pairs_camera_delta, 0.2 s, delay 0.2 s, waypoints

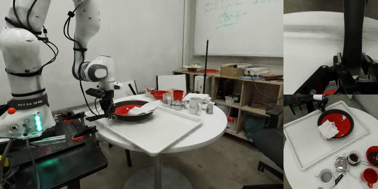R -194 128 955, -1 97 25, -73 -18 65, 35. Camera 450, -3 -96 -28

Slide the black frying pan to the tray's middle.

position x=+14 y=-8 z=+8 rotation rx=+1.6 ry=+2.4 rz=-1.7 grip=-35
